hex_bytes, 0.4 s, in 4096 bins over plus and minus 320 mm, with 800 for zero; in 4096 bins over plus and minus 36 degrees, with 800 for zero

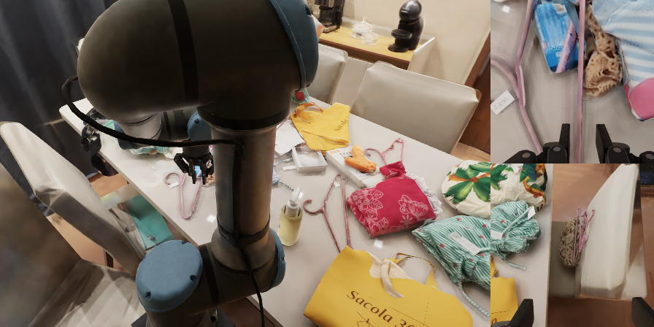R 592 288 101, 32 88 35, 72 2 -70, 88. L -137 654 706, 0 100 0, 99 0 -12, 26. Camera 707, 0 64 77, 100 -1 0

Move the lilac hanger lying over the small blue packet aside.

8008008008008008000008037F8882802805830B3B
